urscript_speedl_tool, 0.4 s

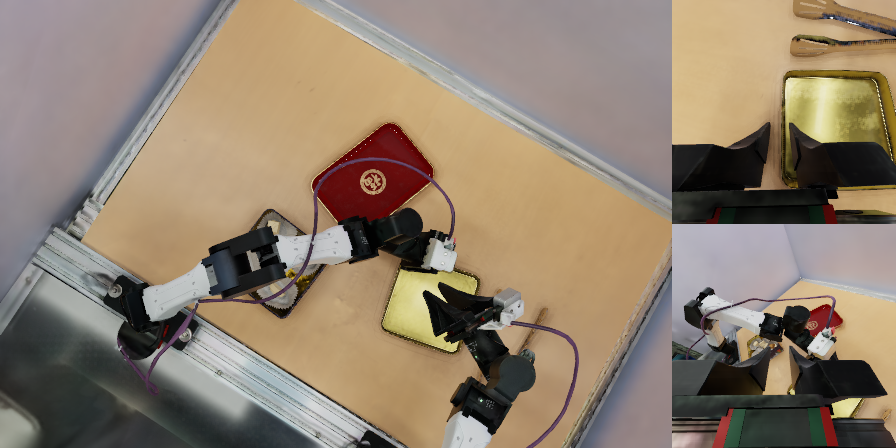R 176 1222 57, -50 2 86, 78 45 44, 31. L 216 1464 133, 85 46 -27, -29 -2 -96, 32. Camera 1485, 0 99 14, 100 0 0

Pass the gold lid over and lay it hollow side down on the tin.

speedl(in_tool([0.000, 0.000, 0.000, 0.00, 0.00, 0.00]), a=5) # right
rq_move(93) # right
speedl(in_tool([0.003, 0.001, 0.001, 0.01, 0.00, 0.00]), a=5) # left
rq_move(255) # left
